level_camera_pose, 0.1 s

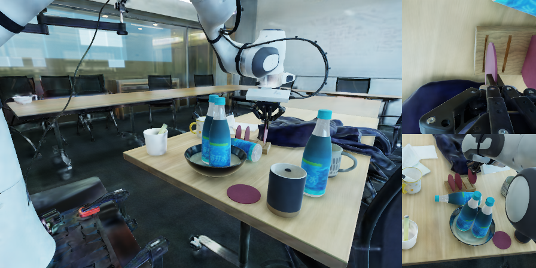R 262 216 799, 11 96 24, -90 0 44, 4. Camera 325, 0 30 95, 100 0 0
R565554450511596524410500544004

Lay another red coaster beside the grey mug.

R566548450511596524410500544000
